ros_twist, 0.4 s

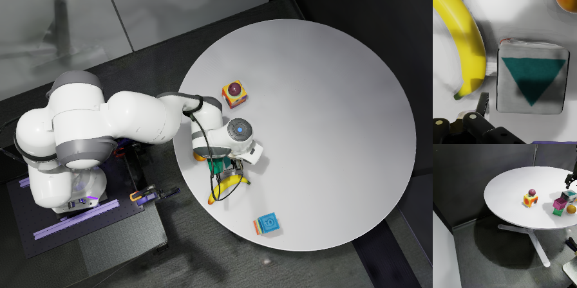R 530 -126 120, -1 3 -100, 15 99 2, 88. Camera 346 -398 1423, 11 25 -96, 92 -39 0

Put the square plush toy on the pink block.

twist: {linear: {x: 0.000, y: 0.010, z: -0.013}, angular: {x: 0.01, y: 0.01, z: -0.01}}
gripper: {position: 0.088}
